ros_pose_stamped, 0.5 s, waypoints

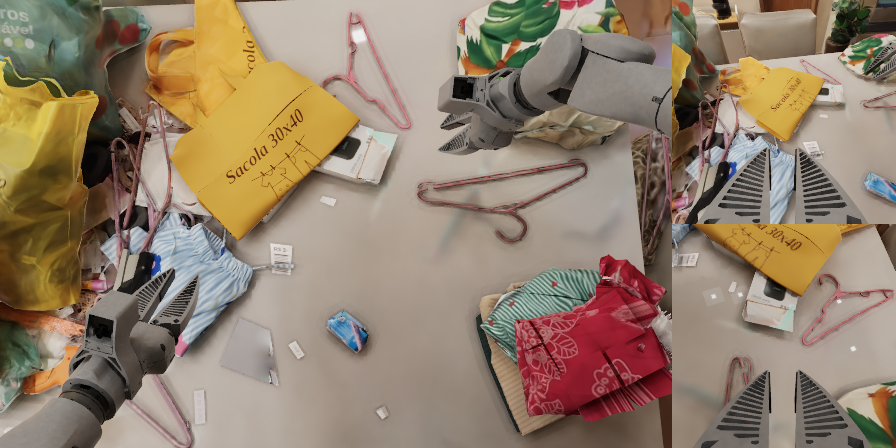R 570 -124 92, 11 37 -92, 99 -11 7, 33. L 301 286 205, 69 -16 -71, -23 -97 0, 32. Camera 175 -27 1056, 24 9 -97, 2 -100 -9
right_pose: {position: {x: 0.5701, y: -0.1237, z: 0.0922}, orientation: {x: -0.725, y: -0.660, z: -0.168, w: 0.101}}
right_gripper: {position: 0.0328}
left_pose: {position: {x: 0.3012, y: 0.2864, z: 0.2047}, orientation: {x: 0.918, y: -0.105, z: 0.380, w: 0.043}}
left_gripper: {position: 0.0322}

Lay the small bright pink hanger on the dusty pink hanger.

right_pose: {position: {x: 0.6468, y: -0.0699, z: 0.0904}, orientation: {x: -0.858, y: -0.425, z: -0.272, w: 0.095}}
right_gripper: {position: 0.0337}
left_pose: {position: {x: 0.3012, y: 0.2863, z: 0.2047}, orientation: {x: 0.918, y: -0.105, z: 0.379, w: 0.043}}
left_gripper: {position: 0.0340}
